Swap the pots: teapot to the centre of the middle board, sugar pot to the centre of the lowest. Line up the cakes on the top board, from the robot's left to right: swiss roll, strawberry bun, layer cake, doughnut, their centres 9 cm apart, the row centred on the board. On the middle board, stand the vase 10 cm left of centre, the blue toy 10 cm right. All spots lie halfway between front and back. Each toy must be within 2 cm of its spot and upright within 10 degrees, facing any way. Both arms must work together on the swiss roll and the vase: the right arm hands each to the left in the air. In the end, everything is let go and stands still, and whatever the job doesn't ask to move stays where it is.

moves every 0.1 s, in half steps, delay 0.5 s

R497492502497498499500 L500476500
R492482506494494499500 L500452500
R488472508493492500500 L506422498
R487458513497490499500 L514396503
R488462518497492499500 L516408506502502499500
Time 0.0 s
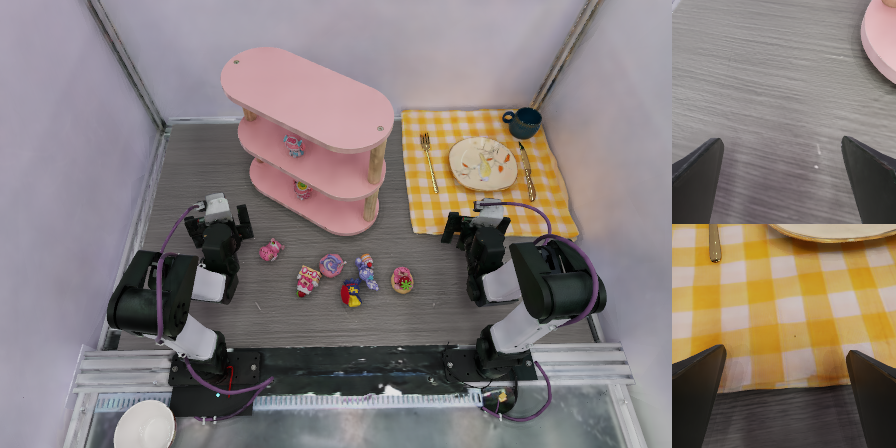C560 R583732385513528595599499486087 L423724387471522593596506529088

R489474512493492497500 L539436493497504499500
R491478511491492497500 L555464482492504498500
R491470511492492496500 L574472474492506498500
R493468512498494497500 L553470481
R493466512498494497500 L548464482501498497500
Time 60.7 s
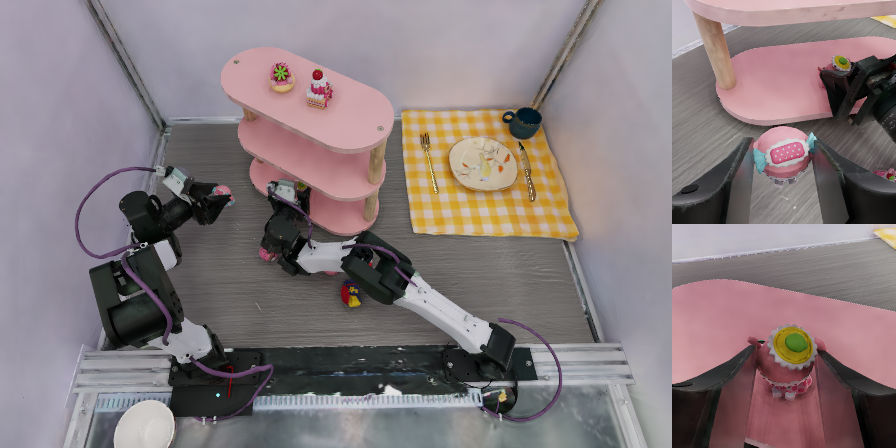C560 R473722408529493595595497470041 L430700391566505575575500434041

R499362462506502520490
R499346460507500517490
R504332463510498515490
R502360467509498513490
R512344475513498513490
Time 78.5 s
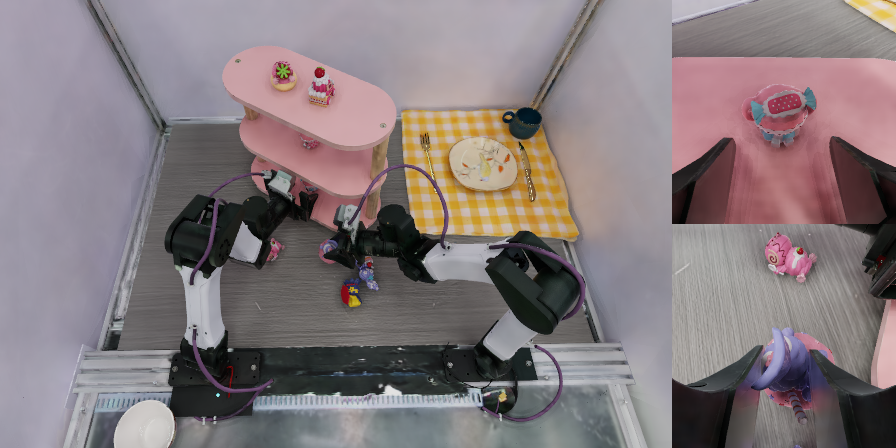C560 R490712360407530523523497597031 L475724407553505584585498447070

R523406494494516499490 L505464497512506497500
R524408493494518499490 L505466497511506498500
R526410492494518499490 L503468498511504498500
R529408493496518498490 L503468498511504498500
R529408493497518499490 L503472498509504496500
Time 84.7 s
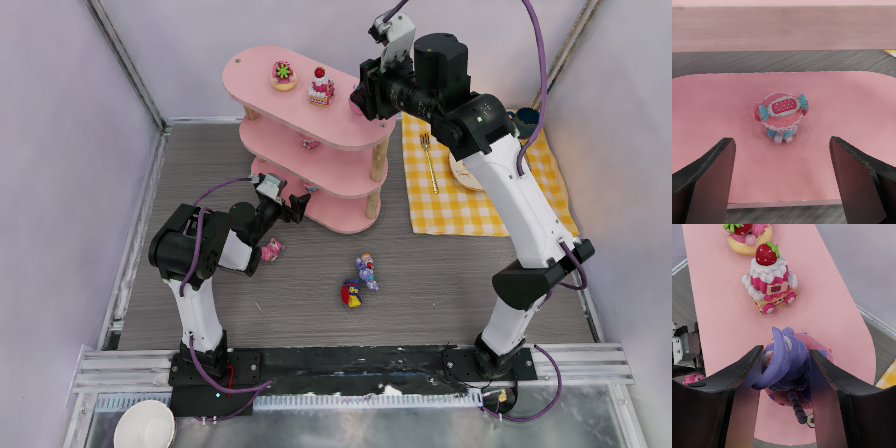C560 R508632398439527574577500563031 L472716403555498584584500445070

R485544520492500491490 L518522534495496503500
R482552524491500489490 L521512542498496504500
R483556521491500489490 L524498539
R486554519492498491490 L525492541502498503500
R485552517492500491490 L523492538
R485552517492498491490 L517496529
R489540512494498494490 L515496526
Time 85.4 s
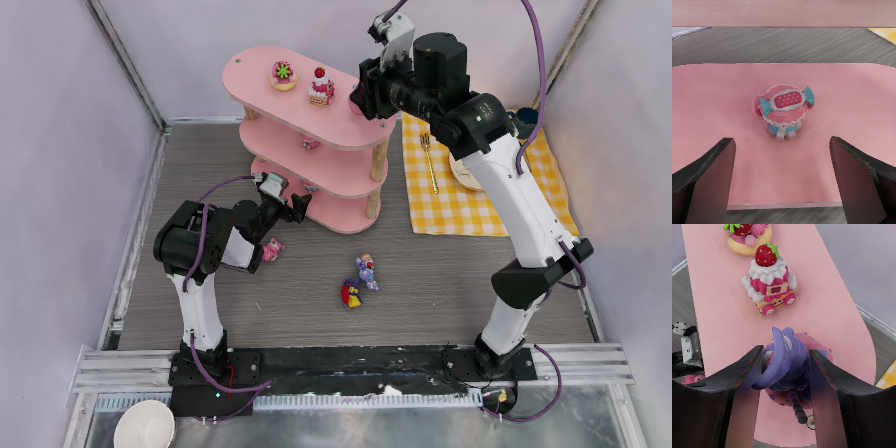C560 R507633399439528574577500563031 L473721405554502584584498446070

R491536511497500495490 L515494526
R493536507 L518490527
R495526503499500498490 L519488528
R497510499 L517486525
L513488520
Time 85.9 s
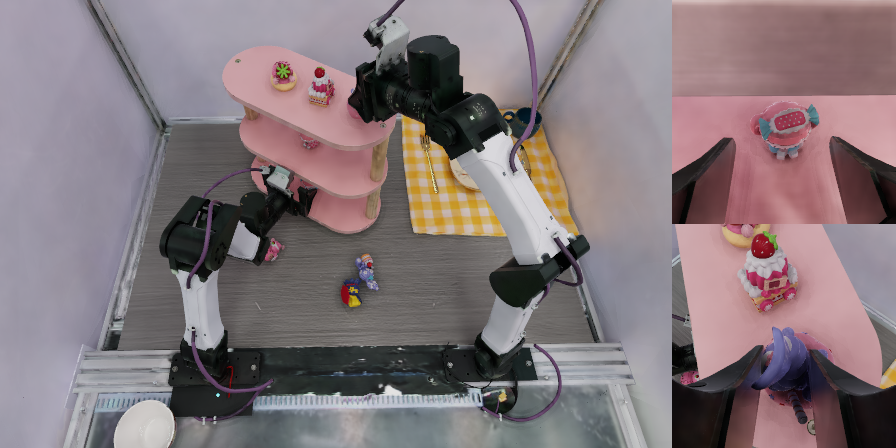C560 R507636400440531574577500563031 L476721410554503584584499446070

R501496497 L510488515
L511488512
R500504500 L511486512
R500506500 L509488511
L504492507
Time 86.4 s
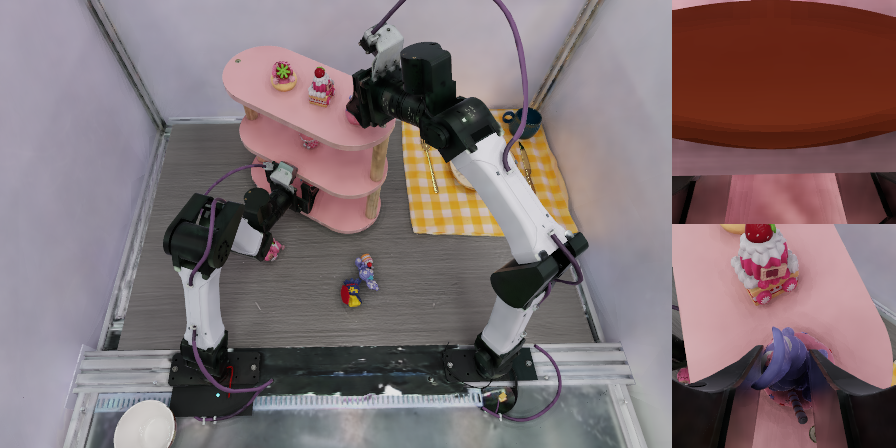C560 R506640401440533573577500563031 L478721413554504584584499446070

hold
hold
hold
R500498500500500500526 L500500500500500500460
R500500500500500500526 L500500500500500500460
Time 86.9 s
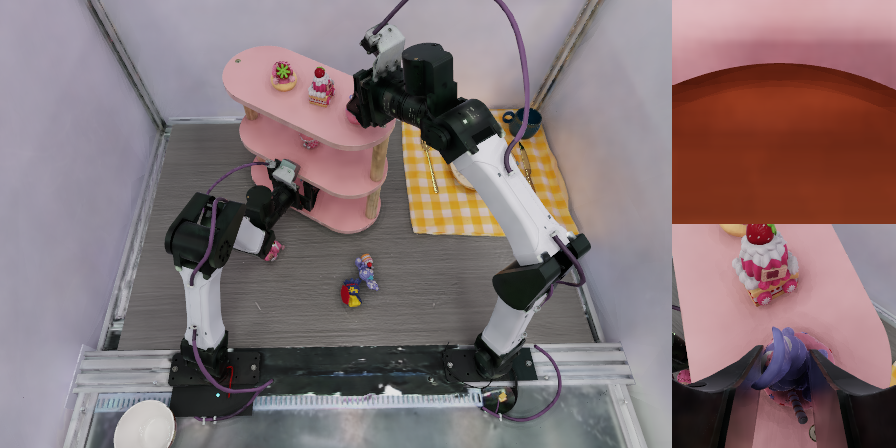C560 R506641401440532573577500563031 L479720414554502584584500446070

R500500500500500500525 L500500500500500500460
L500500500500500500461
L500500500500500500461
R500506500 L500500500500500500461
R500506500
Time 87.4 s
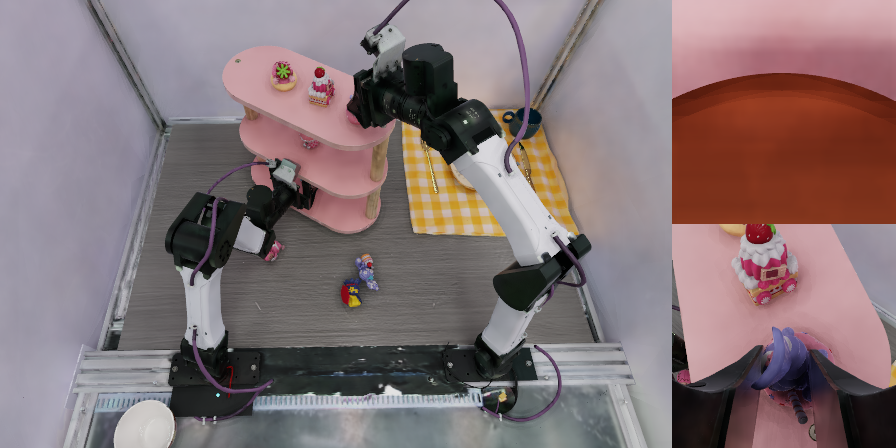C560 R506640401440532573578500563053 L479720414553502585585500447040

R500506500
R500506500
R500506500
R498506501
R498506501
R500506500
R500506500
R500506500
R498506501
R500504500
hold
hold
R500504500
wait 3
L501496502503500498490
L504492502507500496490
L506490506508500494490
L508490509508500494490
L507490507507500496490
L505490504505500497490
L503490501
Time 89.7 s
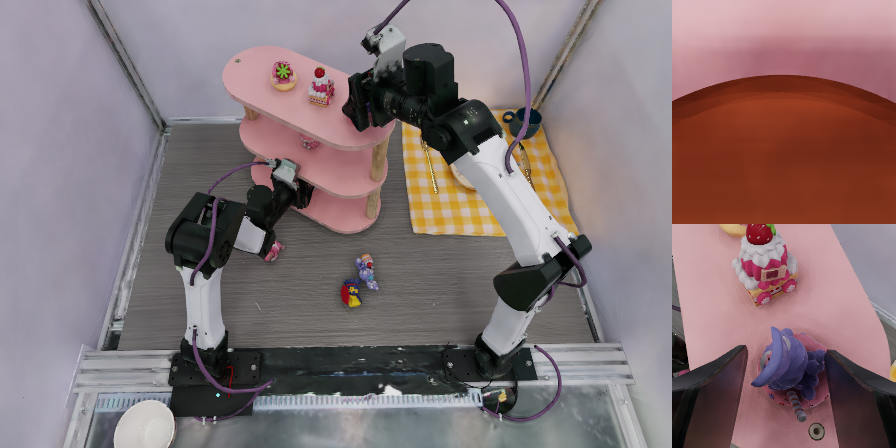C560 R507640401440532574578500563056 L479720415553502585585501447040

L503490501
L503490501
L503492501
L503492501
L500490500
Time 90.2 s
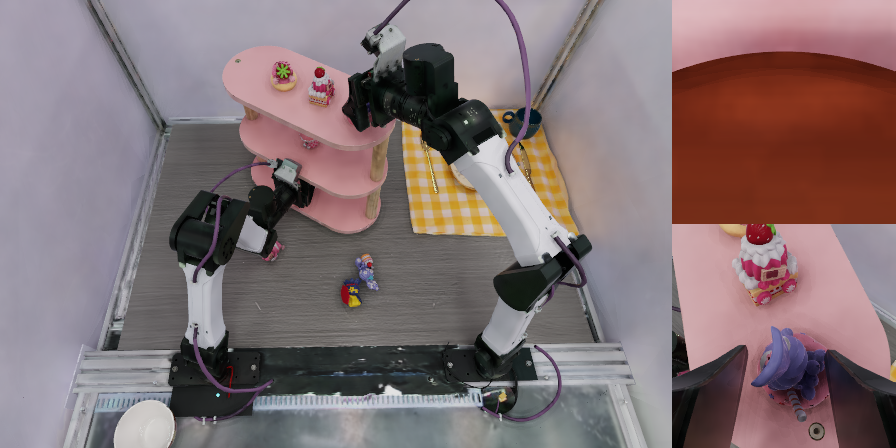C560 R507640401440532574578500563056 L480720416553500585585501447040

L500492500
L500492500
L500492500
L500494500
L500496500
hold
L500498500499500498526
L500498500500500500526
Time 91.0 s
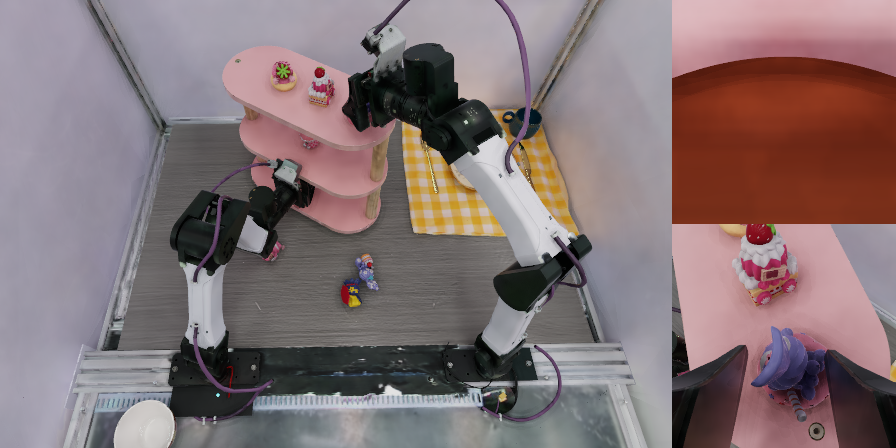C560 R507640401440532574578500563056 L480719416553498585585501447040

L500498500500500500525
hold
hold
hold
hold
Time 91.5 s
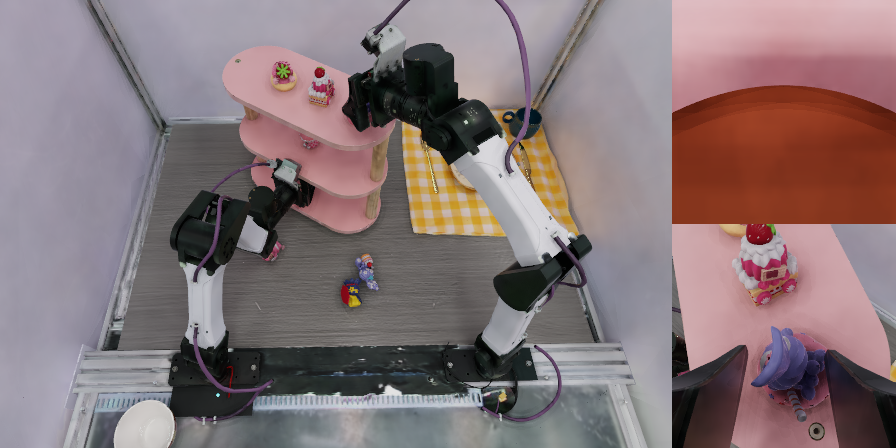C560 R507640401440532574578500563056 L480719416553498585585501447062

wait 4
R512488485499500498514 L490500485
R523478470499498498514 L482500469
R540470449499500498510 L468494449
R556454429500502500500 L456484431498502501500
R565442418503502501500 L454468432
R566464412499506498500 L455462436499504503500
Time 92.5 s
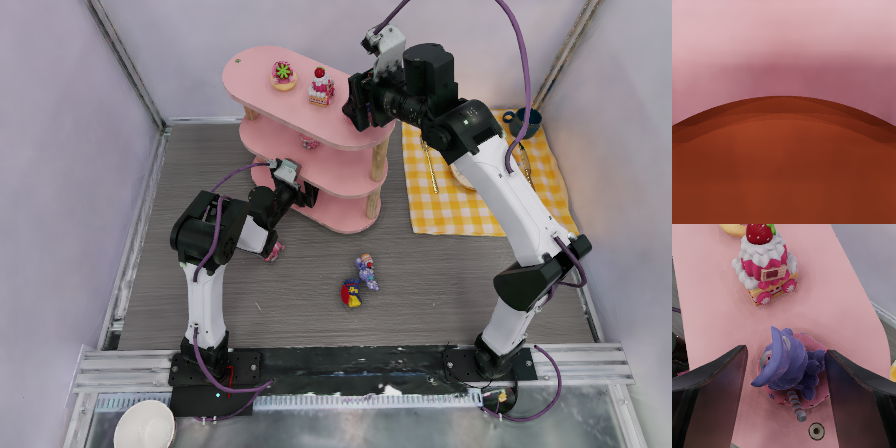C560 R507640401440532573578500563059 L480719416553497585585501447065

R562502417494510494500 L457472440494506509500
R552540424486512490500 L461490435485510513500
R539566435483512490500 L465510434478510517500
R522572439483512492500 L468528435473512521500
R514576442484512494500 L471544435468512521500
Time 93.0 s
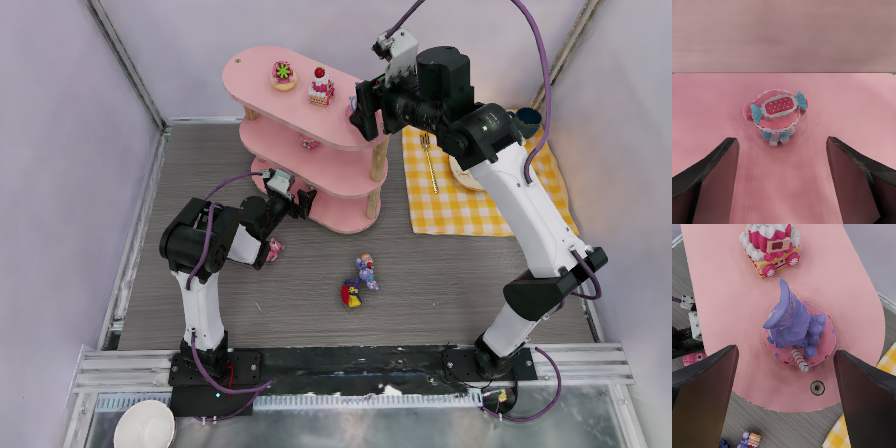C560 R514635391441533573578500563069 L474717406553500585585500447065

R508572451487512495500 L471552435466512521500
R504568459489512498500 L470554434467510520500
R498566465490512499500 L471556432467510520500
R494566470493514500500 L472556430467512520500
R492566474494514502500 L472554430466512518500
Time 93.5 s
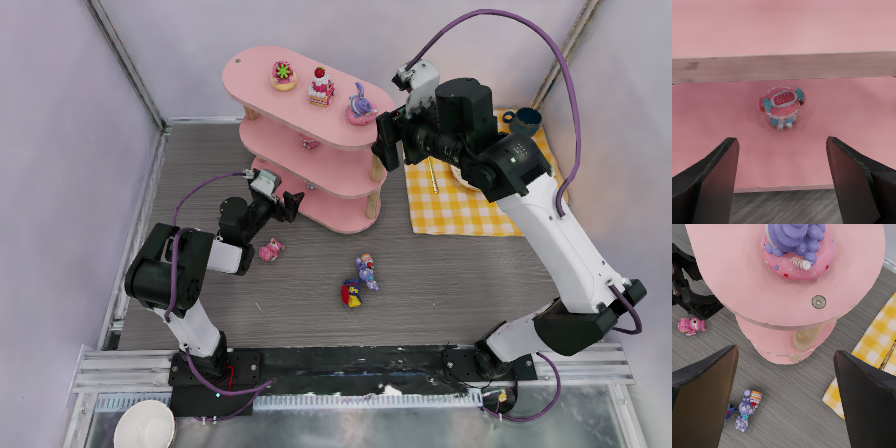C560 R522648378449546573582499558069 L468709398555506583583503444065

R490564475495514503500 L470554431468512517500
R490564478495514503500 L473556427468512517500
R488562479496514505500 L474558426466512518500
R487564480496512505500 L476558425465512516500
R487566480498512504500 L475556423465512516500
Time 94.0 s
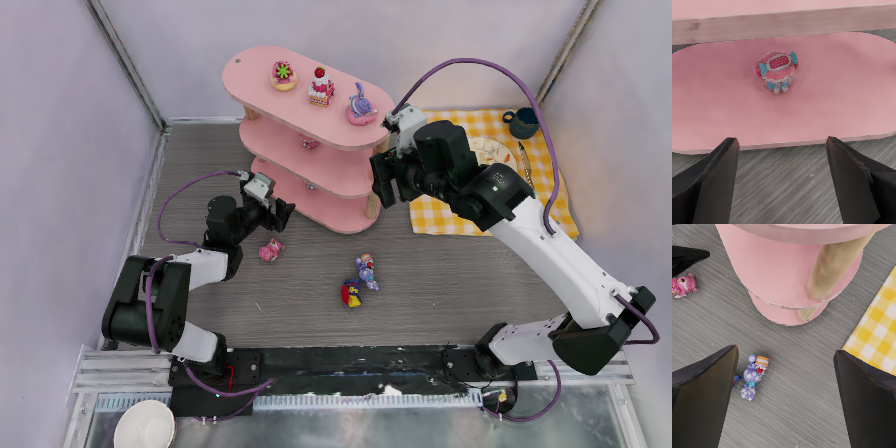C560 R522666370457557570584499554069 L463710390557519580581505441065

R487566480498514504500 L473554424467512515500
R485564481498514504500 L474550426468512514500
R485564481496514505500 L473546427468512514500
R486566483495514503500 L474544426468512514500
R486572483495514503500 L473542427470512516500
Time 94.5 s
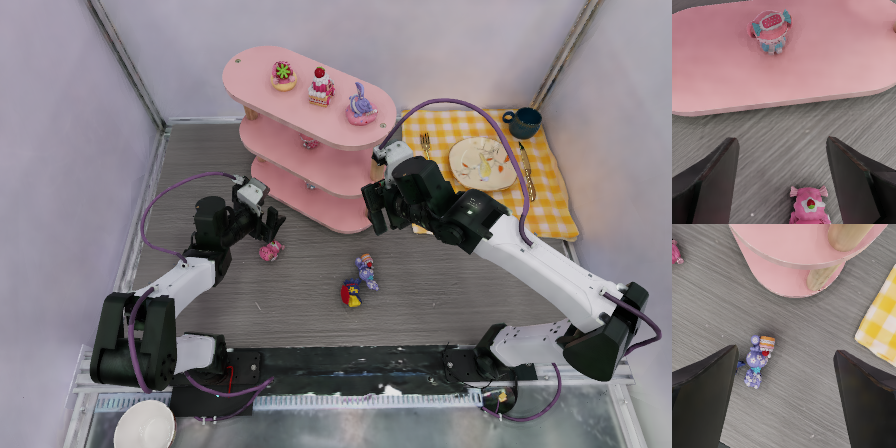C560 R521684365463564567587499549069 L458711382557532576579505438065

R485578481494514502500 L474542429471514515500
R483586482493514500500 L471542432473514513500
R484580484494512499500 L474544436473514513500
R486556490496510501500 L483536446477512508500
R488544493498510501500 L493528457482512505500
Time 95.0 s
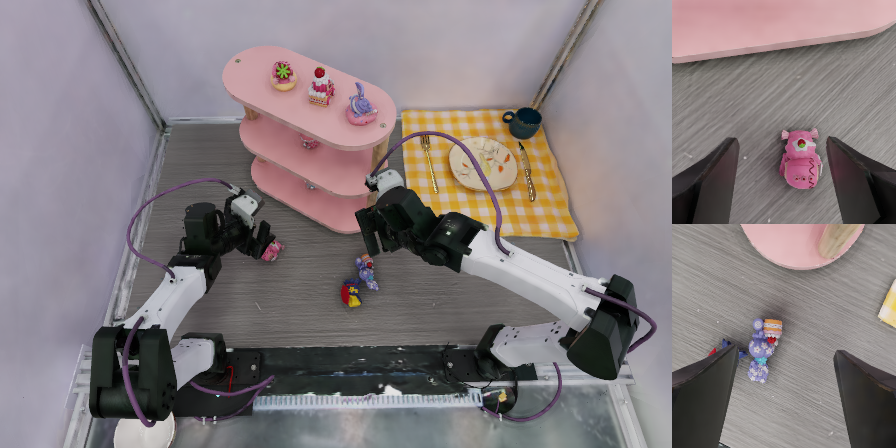C560 R520699359468569565590499544069 L452716371555547569577504436065

R488534496499510503500 L498520465487510502500
R490538492501508502500 L498516472490510499500
R493540490497508499500 L499512477492508498500
R496532493500506500500 L500512478492508498500
R495524496500506500500 L503510479491508497500
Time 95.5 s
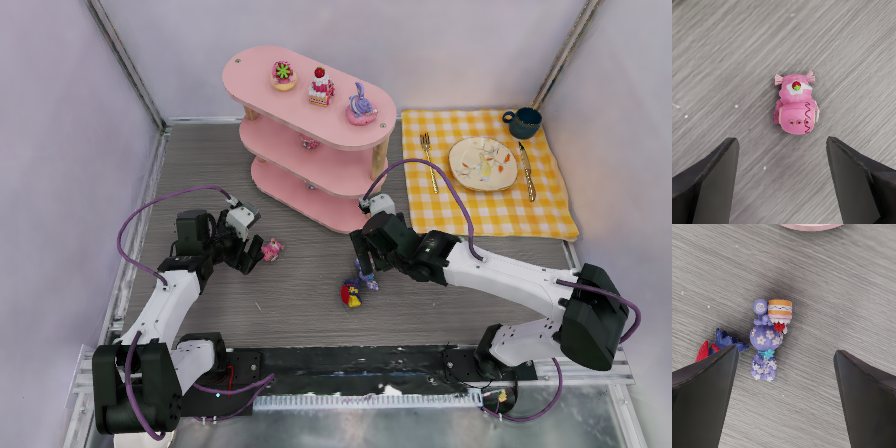C560 R519714355473574562591499540069 L447722363552560561575504433065

R495522496 L503510479491508497500
R497522495500506500500 L504510481492506496500
R497524495 L505508482492506496500
R498522494499506498500 L505508482492506496500
R497516495 L505508482492506496500
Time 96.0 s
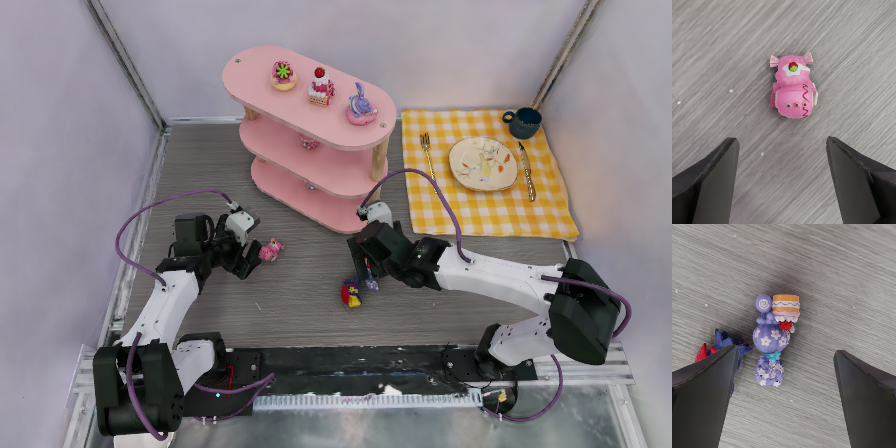C560 R518720354475575561593500538069 L445723361551563559573504432065

R498510497 L506506484492506496500
R499506498 L506506484494506494500
R500506500 L505506487494504494500
R501504497 L505504487494504494500
R501504497 L507504488494504494500
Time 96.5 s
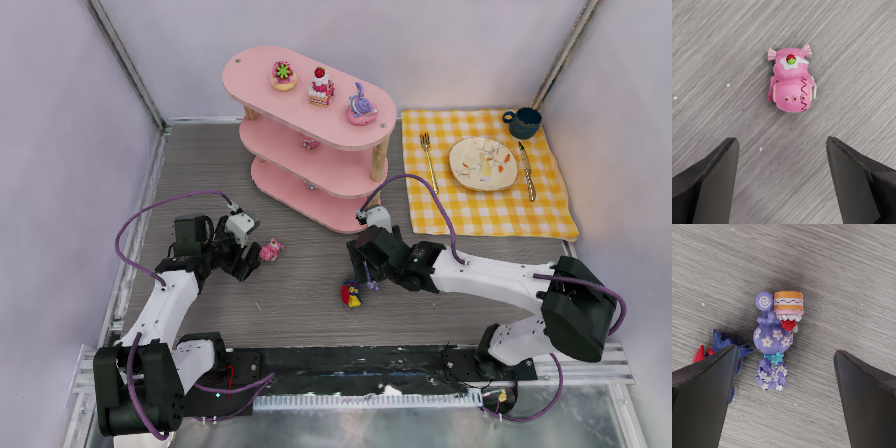C560 R517723353476575561593500537069 L445724360551564558573504431065

R502506499 L506502491497504495500
R502506499 L504502495
R503504501
hold
hold
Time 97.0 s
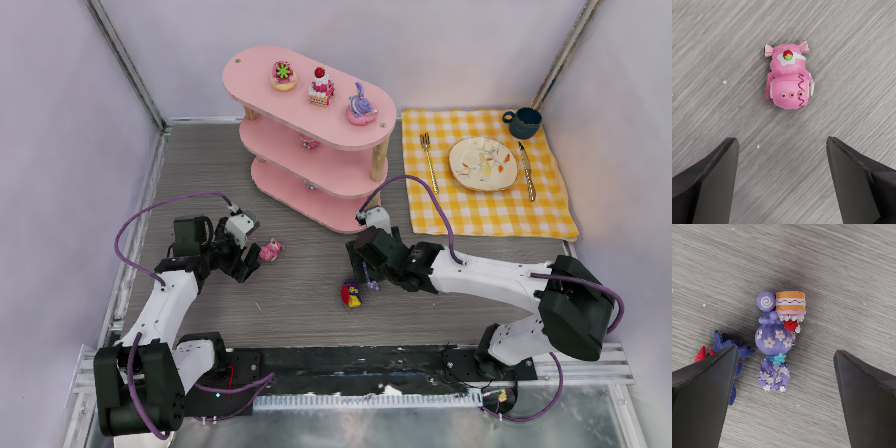C560 R517723353476575561593500536069 L445725359552564556572502431065

hold
hold
R482514517502496503500 L513514523503500501500
R470524530503494505500 L522522540506500501500
R461532538506492506500 L527526554510498501500
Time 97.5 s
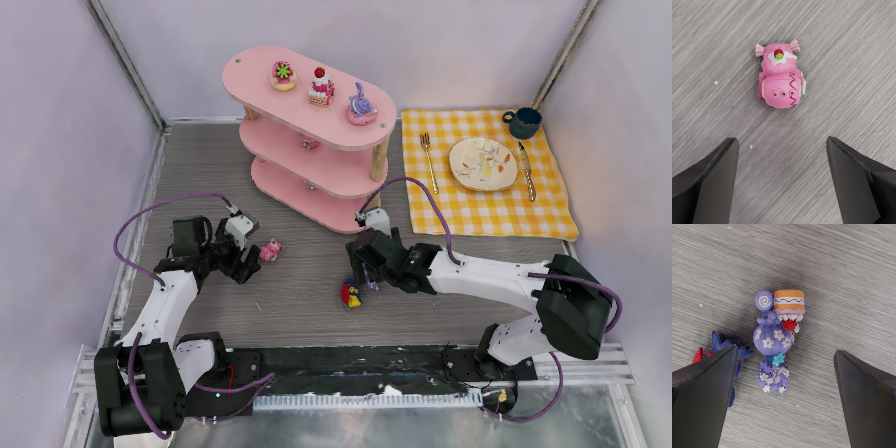C560 R517724353477575562594499535069 L445725359554564555571501430065

R464530539506490506500 L524520556513496501500
R469516533506490508500 L512510550516492502500
R481512529503492505500 L510516532509492503500
R490512521499494503500 L510520518502494503500
R497518517497494499500 L511526505
R501518512496496498500 L507530500497496502500
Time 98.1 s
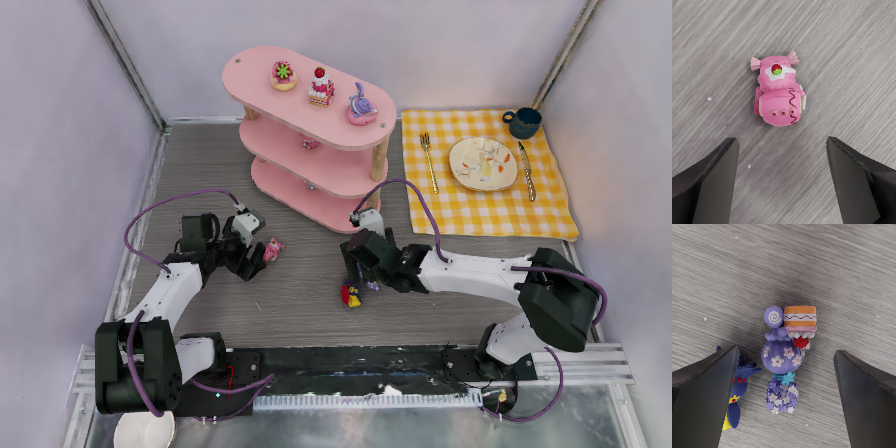C560 R513729356476574563593499536069 L449728363556563553569500428065

R501516512496496498500 L506528498497496502500
R502516511496496498500 L507530496495496503500
R503516512496496498500 L508530494495496503500
R502512511496496498500 L506528494495496503500
R500508507 L501522494498496504500
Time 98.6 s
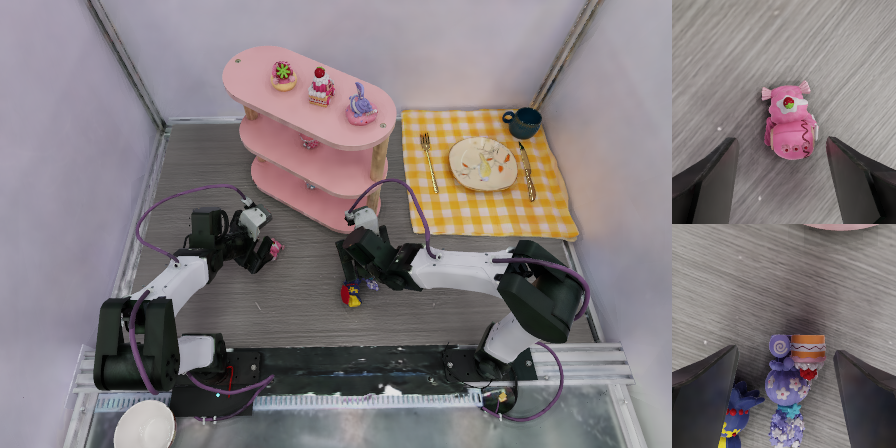C560 R512732359475573563593500537069 L452730367557562555569501427065

R499504506497494499500 L498518494498494504500
R499500506 L498516494498494504500
R499500506 L498516494498494504500
R499500506 L497516492498496504500
R499500506 L497514495
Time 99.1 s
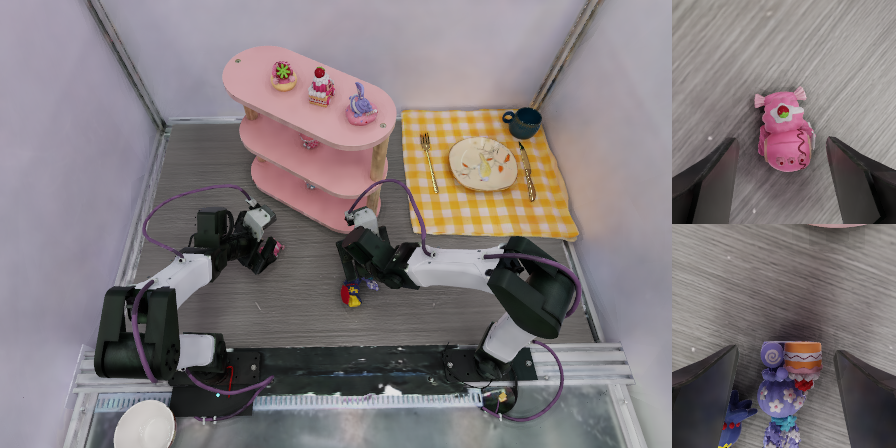C560 R512735360477575563593498536069 L453732368557563553568500427065

L496508498
hold
hold
hold
hold
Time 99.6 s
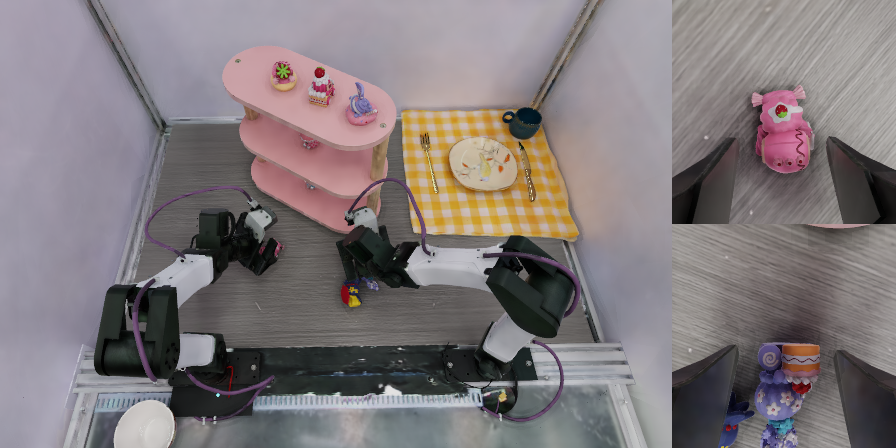C560 R513735361476575562593499537069 L453734367556564553569500427065

hold
R498496501
hold
hold
hold
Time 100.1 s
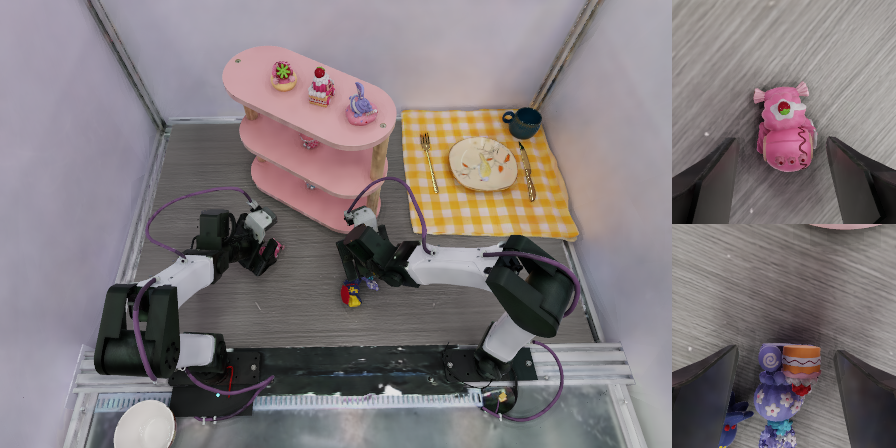C560 R512735361475575561592499539069 L453734367555564553570500428065

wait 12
R503500501500502500460 L501500497500500500460
R503500501500502500460 L501502497500500500460
R503500501500502500460 L501502497500500500460
R502500499500500500461 L501502497500500500466
R500500500500500500461 L501502497500500500466
R500500500500500500461 L501502497500500500466
hold
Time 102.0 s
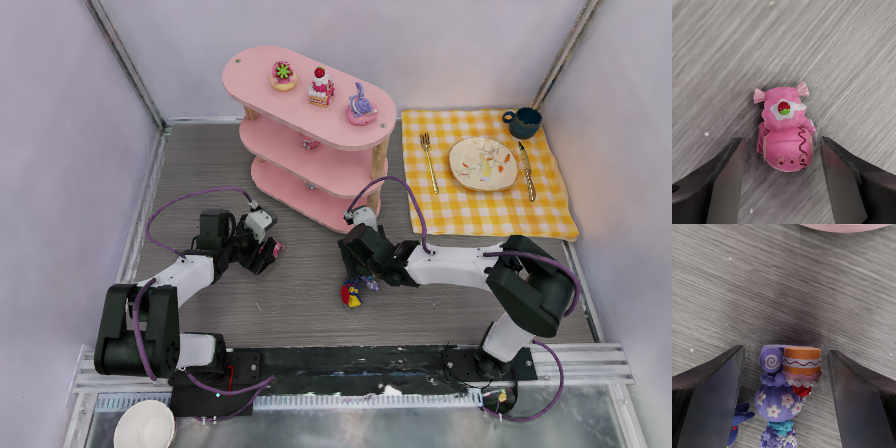C560 R512735361475575561592499538040 L453734367555564553570500428035

hold
hold
hold
R504458495497502502490 L499476498
R508414490494504506490 L497452499
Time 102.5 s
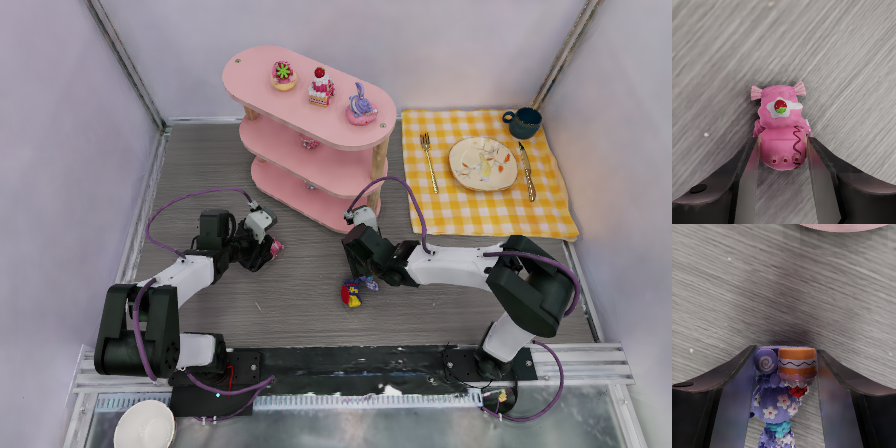C560 R512735361475575561592499538040 L453734367555564554569500428035

R520394479487508516490 L509438489
R529386471480514531490 L524424489503502501490
R541418465469518533490 L542426487507504500490
R545452460459516532490 L547440480507502500490
R536472461454514531490 L548458475507498500490
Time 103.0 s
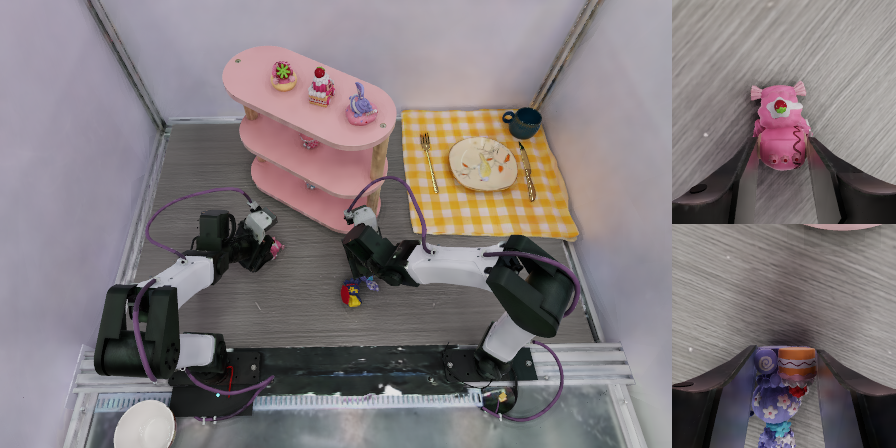C560 R513733360477577560593498538040 L453734365555565552569499428035

R528474462451514535490 L546468472506496501490
R519468471452512537490 L544484468504496499490
R510462476455512540490 L540498463
R504460485455510540490 L539508464502494499490
R501460487455510540490 L541506468504494499490
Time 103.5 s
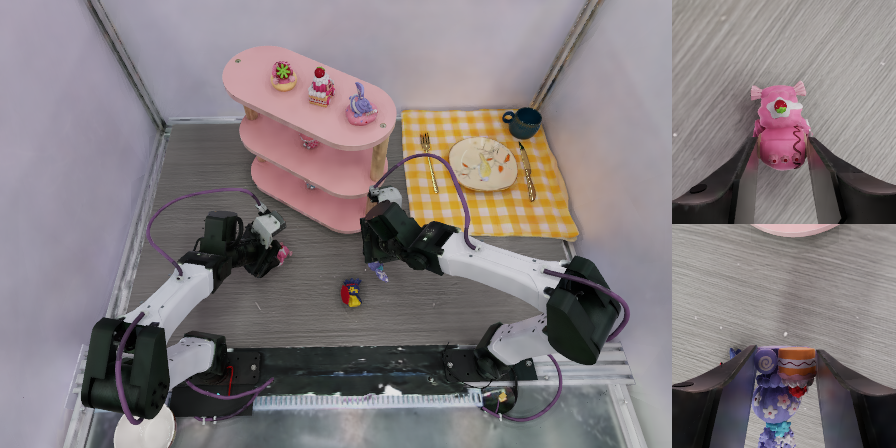C560 R520716359471578555595518524040 L461726358559565548564500423035

R497460492455508540490 L533506485508492497490
R494466494452508540490 L528506503511490495490
R494474494449506539490 L515504522513486494490
R494474494447506540490 L510502532514486493490
R492470496449506542490 L508496538514488493490
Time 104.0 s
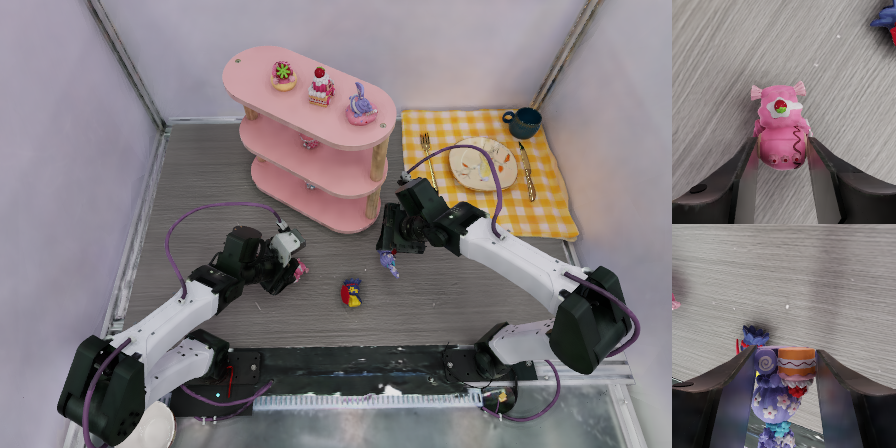C560 R526710359463584540592540503040 L471728346561567543558499419035

R492464496451508542490 L510492537514490493490
R491462497451508542490 L508494533513492494490
R492460496451508545490 L506498527511492495490
R492460498452508544490 L504498524509494496490
R492464496456506542490 L501498519506494498490
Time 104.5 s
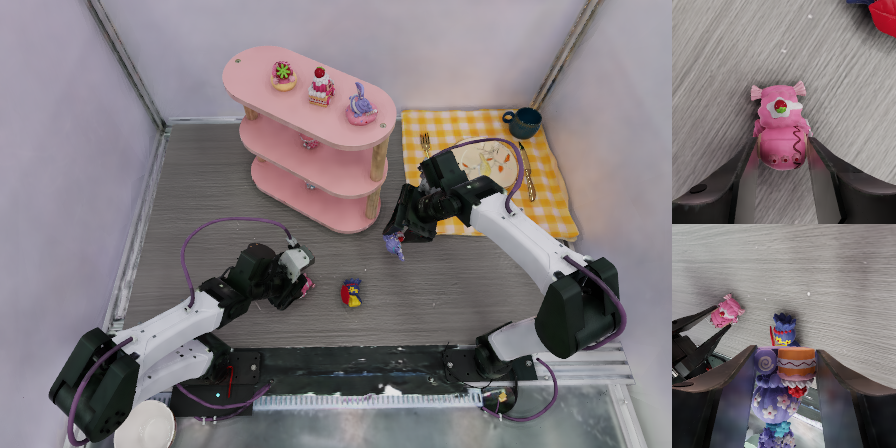C560 R529705363451584525582554481040 L474734342560567543559499419035

R489464491462504537490 L497498517504494499490
R486468486472500531490 L496498515503494501490
R486468486476500528490 L496498515503494501490
R488470489476500528490 L496498515504494502490
R492470496473502528490 L495498513503494501490
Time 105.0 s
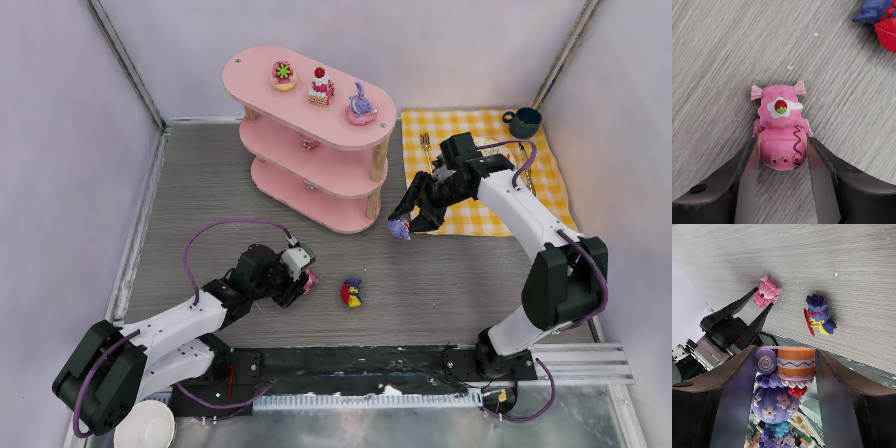C560 R531701368438578512568560459040 L475734344562564546560500420035

R493472497471504529490 L495498511
R491472494475502527490 L494498509
R488474489481500525490 L496498505
R487476487486498522490 L496498505
R487478487489498519490 L496498505
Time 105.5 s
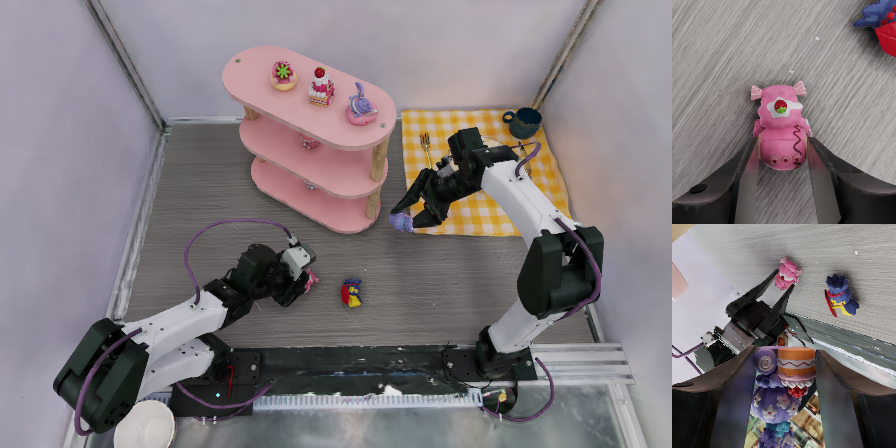C560 R532698369432573506561561450040 L475734345562563547560500420035

R488480489490498517490 L496498505
R488482489491498516490
R489482491491498516490
R489484491493498514490
R493488493493498512490
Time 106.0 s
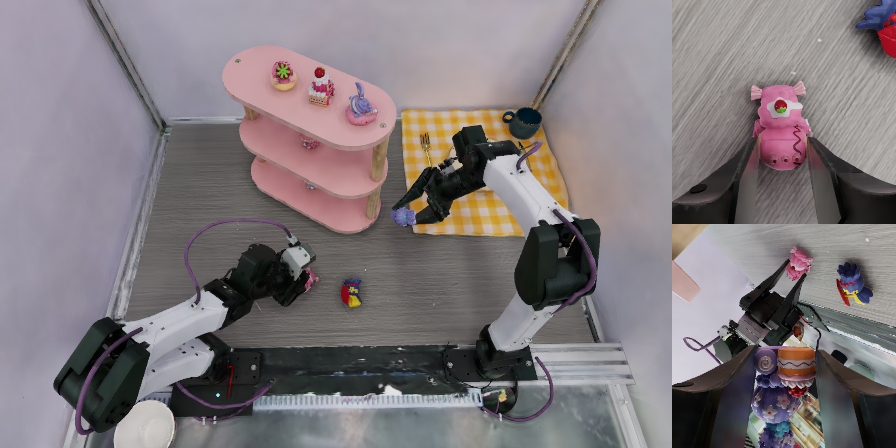C560 R532697369428570503557560444040 L475734345562563547561500420035

R494490494497498509490
R496494498499498506490
R497496499
hold
hold
